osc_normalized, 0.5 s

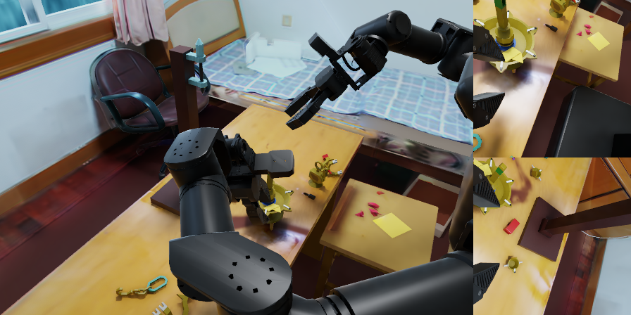R 478 -172 261, 55 37 -75, 47 -88 -8, 75. L 411 75 162, -11 -45 -89, -40 84 -37, 43. Camera 149 592 760, 43 -66 -61, -84 -55 0

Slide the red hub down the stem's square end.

[0.172, 0.219, -0.298, -0.082, 0.284, -0.350, -0.39, -0.016, 0.167, 0.002, -0.243, 0.151, 0.368, 0.20]
